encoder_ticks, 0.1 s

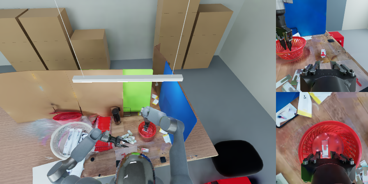R joints 38 90 -119 52 -91 40 39, 595 -72 37, 0 0 -100, -92 40 0, 31. L joints 29 -39 18 -83 -31 -4 69, 410 93 90, -8 -88 -47, -100 9 0, 33. Camera -73 -11 1296, 68 3 -73, 4 -100 0
2479,3069,693,2640,1014,2499,2495,31,2377,1610,2251,1108,1695,2008,2833,33

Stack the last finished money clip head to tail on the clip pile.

2471,3072,687,2635,1001,2483,2502,31,2377,1610,2251,1108,1695,2008,2833,34
